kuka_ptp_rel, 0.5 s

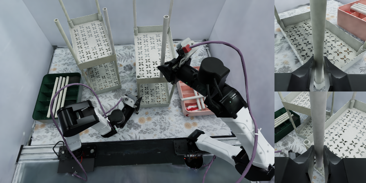R joints 37 51 77 -32 -5 2, 218 -122 427, 75 66 -10, 66 -75 -3, 14. L joints -66 106 25 85 -30 1, 251 -33 118, 82 -57 6, -57 -82 0, 15. Camera -173 -25 929, 49 0 -87, -4 -100 -2

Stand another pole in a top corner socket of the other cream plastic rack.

R: PTP_REL {A1 6.41, A2 7.60, A3 -4.50, A4 10.74, A5 3.82, A6 -0.29}
R: GRIP(0.0)
L: GRIP(0.0)
